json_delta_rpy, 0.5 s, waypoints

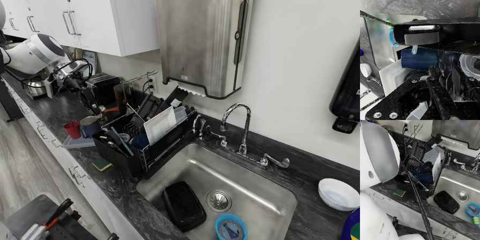R 461 175 265, -1 -67 -74, 21 73 -65, 28. Camera 77 -478 605, 73 46 -51, 51 -86 -4

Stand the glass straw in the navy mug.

{"arm": {"position": {"x": -16.5, "y": -76.4, "z": -24.0}, "rotation": {"roll": 0.0, "pitch": 1.0, "yaw": 7.8}}}
